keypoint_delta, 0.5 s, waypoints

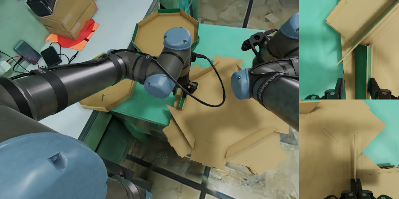R 281 680 411, -9 98 19, 90 0 43, 2. L 2 685 368, 0 100 0, 95 0 -32, 42. Camera 751, -16 88 45, 98 18 0

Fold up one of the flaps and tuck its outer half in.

R500500500478501490522500511 L500501500460500513538500487
